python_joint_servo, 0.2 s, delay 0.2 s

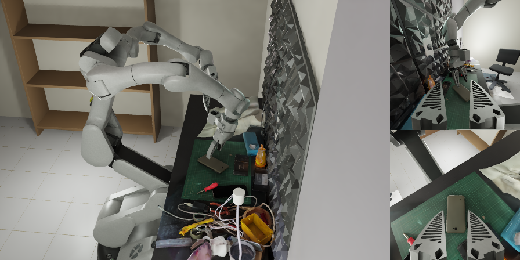R joints 41 -8 -151 -71 52 30 56, 452 -28 79, -27 18 -94, 57 82 -1, 69. L joints 73 88 17 -107 -65 -7 -53, 449 137 218, 24 -91 -35, -97 -26 0, 85. Camera 525 -1549 1244, -9 82 -56, 99 11 0
right.servo_j([0.716, -0.145, -2.638, -1.238, 0.899, 0.520, 0.969])
right.gripper.move(0.069)
left.servo_j([1.282, 1.537, 0.295, -1.868, -1.136, -0.119, -0.918])
left.gripper.move(0.085)

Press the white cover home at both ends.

right.servo_j([0.786, -0.103, -2.634, -1.466, 0.898, 0.384, 0.815])
right.gripper.move(0.024)
left.gripper.move(0.086)
